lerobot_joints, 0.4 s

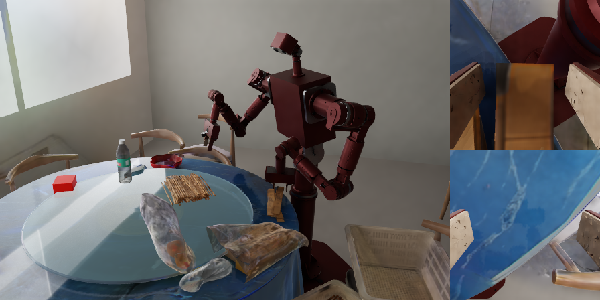R joints 131 -65 -82 -115 29 132 6, 336 -418 118, 24 0 -97, 0 -100 0, 74. L joints 69 97 -25 -108 -31 98 46, 92 22 16, -26 -43 -86, -85 53 -1, 54. Camera 952 1622 871, -31 -89 -34, -94 33 0
{"right_j1.pos": 130.9, "right_j2.pos": -64.8, "right_j3.pos": -82.4, "right_j4.pos": -115.4, "right_j5.pos": 29.4, "right_j6.pos": 131.7, "right_j7.pos": 5.9, "right_grip.pos": 100, "left_j1.pos": 69.3, "left_j2.pos": 96.7, "left_j3.pos": -24.9, "left_j4.pos": -108.0, "left_j5.pos": -30.5, "left_j6.pos": 97.8, "left_j7.pos": 46.5, "left_grip.pos": 73}

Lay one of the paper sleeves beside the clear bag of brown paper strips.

{"right_j1.pos": 131.3, "right_j2.pos": -64.8, "right_j3.pos": -82.4, "right_j4.pos": -115.2, "right_j5.pos": 29.4, "right_j6.pos": 131.9, "right_j7.pos": 5.8, "right_grip.pos": 100, "left_j1.pos": 69.3, "left_j2.pos": 96.6, "left_j3.pos": -24.9, "left_j4.pos": -108.3, "left_j5.pos": -30.5, "left_j6.pos": 98.0, "left_j7.pos": 46.5, "left_grip.pos": 53}
